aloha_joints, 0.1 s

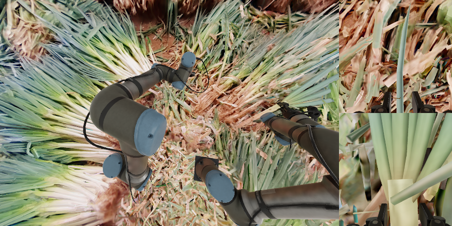R joints -133 -140 -100 11 114 18, 541 -812 174, 72 -13 -68, -58 -65 -49, 44. L joints -107 -131 -86 -36 95 -14, 698 -57 222, 33 -2 -94, -6 -100 0, 30. Camera 219 -40 947, 20 10 -98, 14 -99 -7
[-1.876, -2.284, -1.502, -0.629, 1.661, -0.242, 0.35, -2.316, -2.447, -1.743, 0.193, 1.995, 0.320, 0.51]

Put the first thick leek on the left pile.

[-1.876, -2.284, -1.502, -0.629, 1.661, -0.242, 0.35, -2.313, -2.454, -1.739, 0.197, 1.993, 0.323, 0.51]
